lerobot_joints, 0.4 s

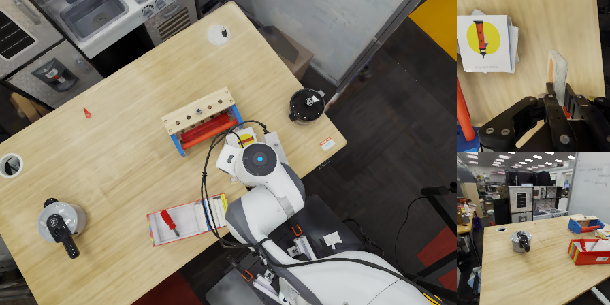R joints 10 -22 -22 -148 -9 129 -76, 405 -86 147, 2 1 -100, -93 36 -1, 13. Camera 368 15 1044, 14 -12 -98, -66 -75 0
{"j1.pos": 9.9, "j2.pos": -22.4, "j3.pos": -22.3, "j4.pos": -148.3, "j5.pos": -8.7, "j6.pos": 128.8, "j7.pos": -75.7, "grip.pos": 15}

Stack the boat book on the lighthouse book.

{"j1.pos": 9.4, "j2.pos": -23.6, "j3.pos": -20.9, "j4.pos": -147.4, "j5.pos": -9.6, "j6.pos": 125.6, "j7.pos": -74.2, "grip.pos": 0}
